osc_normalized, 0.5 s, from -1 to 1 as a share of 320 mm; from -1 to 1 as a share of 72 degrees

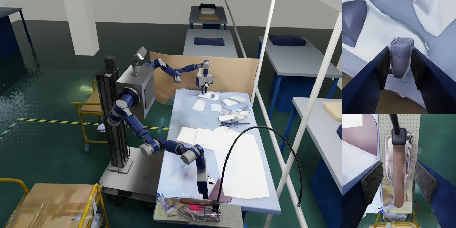R 630 -621 177, 17 2 -98, 12 -99 0, 47. L 478 657 56, 0 -1 -100, -82 -58 1, 27. Base. Head 6 52. Camera 651 -1523 1284, -18 80 -56, 98 22 0

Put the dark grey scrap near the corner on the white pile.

[0.000, 0.000, 0.000, 0.000, 0.000, 0.000, -0.08, 0.026, 0.003, -0.010, 0.010, -0.002, -0.004, 1.00, 0.000, 0.000, 0.000, 0.000, 0.000]
